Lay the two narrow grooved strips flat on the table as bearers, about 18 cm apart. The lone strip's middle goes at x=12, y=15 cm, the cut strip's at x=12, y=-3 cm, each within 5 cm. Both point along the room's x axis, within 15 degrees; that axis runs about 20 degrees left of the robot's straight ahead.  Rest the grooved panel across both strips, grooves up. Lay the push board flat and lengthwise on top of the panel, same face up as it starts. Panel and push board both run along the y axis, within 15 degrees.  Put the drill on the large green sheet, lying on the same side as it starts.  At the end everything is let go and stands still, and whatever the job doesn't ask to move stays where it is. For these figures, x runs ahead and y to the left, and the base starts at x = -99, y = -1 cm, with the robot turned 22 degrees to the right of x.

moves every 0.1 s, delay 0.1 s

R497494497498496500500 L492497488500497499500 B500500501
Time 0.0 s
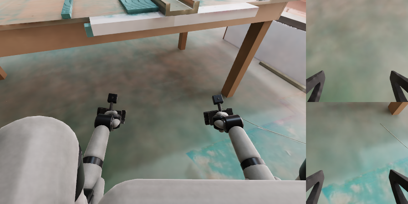C546 R585660381512567573598479503089e577604265 L448660381488567574598517500089e458605263

R498486496496493500500 L486493477499495498500
R497482495495491500500 L479493468498493498500
R495483494494490501500 L479497465498492497500
R494481494494489500500 L481496465498492497500e507510471
R495479495495489500500 L482496466498493497494e509509472
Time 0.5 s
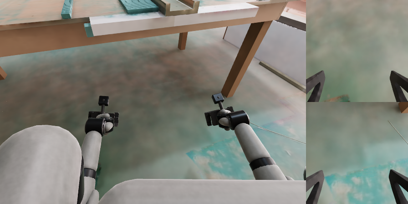C546 R583655377502575566596480519089e584602263 L438655368482568571598515510089e457608253

R495479495495489500500 L482495467499493497494
R494480494494490500500 L484495468499494496500
R497486498496494500500 L492498479499496497500
R497485498497493501500 L493498479499497497500
R494484494495491501500 L488495474499495497500
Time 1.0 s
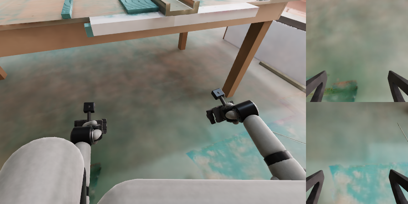C546 R580648374493580559592483535089e593596264 L430652356477570568597513519083e460610243

R494480493494489500500 L481493468499493496500e511504480
R497484499497493500500 L492499479499496497500e510503488
R498484498497494500500 L494498480499496497494
R494484494494491501500 L488494474499495497494
R493481492493489500500 L481492468499493497500
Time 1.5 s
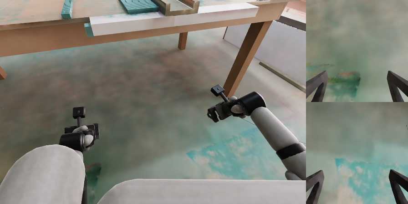C546 R577642370484586549586488550089e600589266 L421648344472571564595512529078e462611236

R499482499498494499500 L492498479499496497500
R497483499498494500500 L494499480499497496500
R494485494494491501500 L488494475500495496500
R494482491493489501500 L481492468499493497500
R499480500498494500500 L494498480499496496500
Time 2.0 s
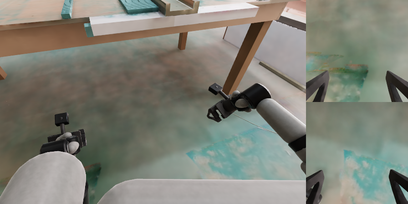C546 R574635367478589539578492563089e606581269 L412645331468573560592510538077e464611230

R498483498497494500500 L493497481500496496494
R493485493494491500500 L489494475500495496494
R494482491493490500500 L482492467499494497500e502497485
R500482500498495500500 L494498481499497497500e499498489
R501486500498496500500 L493497481499497498500
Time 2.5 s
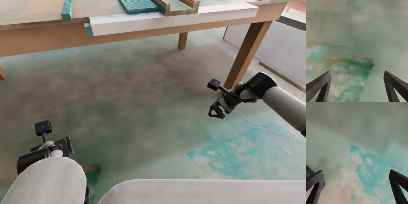C546 R573628365474592530569496572089e610571272 L406642319466575556589506546072e466610226

R497490496497495501500 L488494475499495497500
R496488495496494500500 L480492467499493498500
R499488501499496500500 L494498482500496497500
R500492503 L494497482500496497495
R501496502 L489494476500495496495e498497491
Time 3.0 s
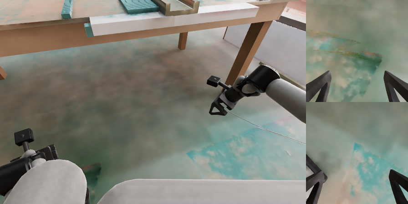C546 R570625364472593524564499577089e612567274 L399639309463577552585505553070e466609223

R501497501 L482491468499494497500e496495489
R501497501 L491497480498497498500
R501497501 L491497481499496498500
R501497501 L489495477500496497500
L481492468499493497500
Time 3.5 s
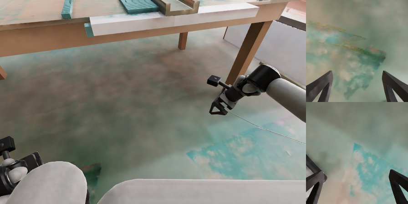C546 R571625363472593524564499577089e612566274 L390634297459578548580504560067e466608220

L492499480499496497500
L492498483500497497494
L490496480500497497494e493495491
L486496475499495498500e492494489
L491498480498496498500
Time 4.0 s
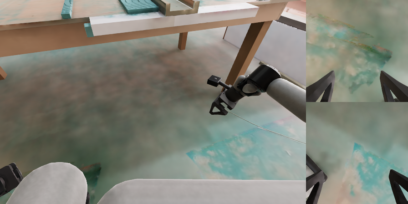C546 R571625363472593524564500577089e612566274 L384632286460580545575501566061e464607218

L495499487499497498500
L495499489
L496499490500498498500
L496499490
L499500493500499498500
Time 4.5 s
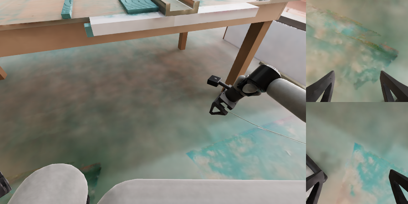C546 R571625363472593524564500577089e612566274 L380631280458581541571502570061e462605216

L498499494
L498500493500499498500e495496493
L499500493
L496499491499498500500
L498500494
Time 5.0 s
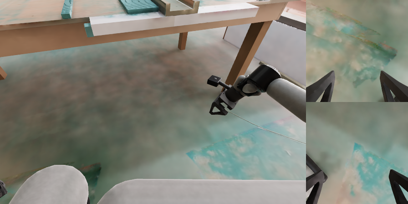C546 R571625363472593524564500577089e612566274 L379630278459581541571500570061e461604215

L500501497
L500501498
L500501498
L500501498
L500500498
L500500498
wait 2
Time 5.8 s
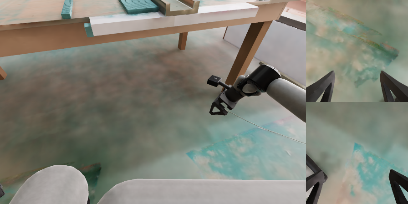C546 R571625363472593524564500577089e612566274 L379630278459581541571500571061e460604214

R500493500e500494500 L500493500e500493500
R500486500e500487500 L500486500e500486500
R500481500e500481500 L500480500e500480500
R501478500e500478500 L500478500e500478500
R501478501e500478500 L500478500e500478500
R501478501e500478500 L500478500e500478500
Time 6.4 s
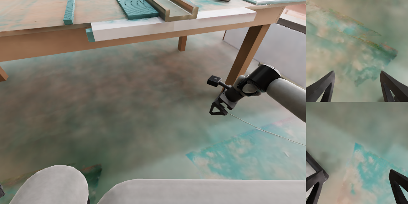C546 R571625363471593523564500577089e612566274 L379630278459582541571500571061e461604214

R501478501e500478500 L500478500e500478500
R500477501e500478500 L500478500e500478500
R500477501e500478500 L500478500e500478500
R501478501e500478500 L501478500e500478500
R501478500e500478500 L501478500e500478500
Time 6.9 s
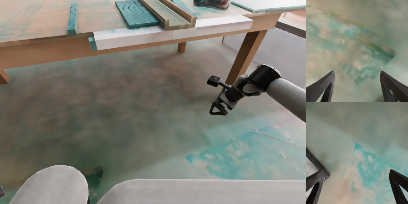C546 R571625363471593523564500577089e612566274 L379630277459582541570500571061e461604214

R500477501e500478500 L501478500e500477500
R500477501e500478500 L500478500e500477500
R500478501e500478500 L500478500e500477500
R500478500e500478500 L500478500e500478500
R501477501e500478500 L500478500e500478501
